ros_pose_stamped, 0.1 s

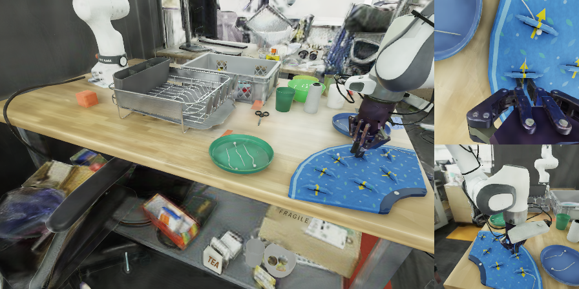R 516 -98 27, 1 2 -100, -96 27 0, 16. Camera 179 524 414, 75 -38 -54, -44 -90 2
pose: {position: {x: 0.5161, y: -0.0978, z: 0.0271}, orientation: {x: -0.605, y: 0.796, z: 0.007, w: 0.010}}
gripper: {position: 0.0164}

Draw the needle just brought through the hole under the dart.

pose: {position: {x: 0.5150, y: -0.0983, z: 0.0347}, orientation: {x: -0.604, y: 0.797, z: 0.009, w: 0.009}}
gripper: {position: 0.0162}
